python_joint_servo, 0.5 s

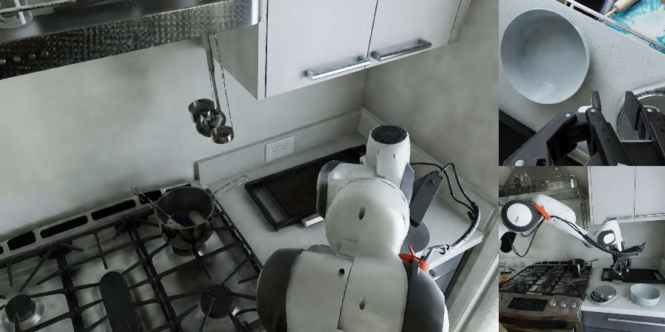R joints -17 32 -8 -90 -3 135 -73, 681 -324 204, 15 -20 -97, -76 60 -25, 30. Camera -50 46 1035, 76 -3 -64, -4 -100 0
arm.servo_j([-0.301, 0.562, -0.138, -1.567, -0.046, 2.357, -1.274])
arm.gripper.move(0.030)

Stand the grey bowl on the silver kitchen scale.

arm.servo_j([-0.373, 0.775, -0.098, -1.310, 0.027, 2.253, -1.280])
